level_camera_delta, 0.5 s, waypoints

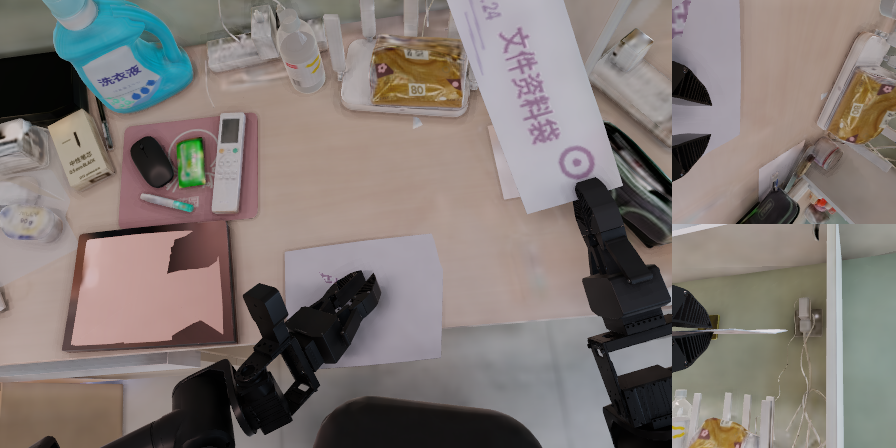R 211 612 218, -26 -21 94, -5 98 20, 2. L -65 823 159, 56 43 70, 79 -53 -30, 24. Camera 882, -13 95 30, 99 13 0

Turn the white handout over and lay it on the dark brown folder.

R500500500500500500498 L460499407492470438500
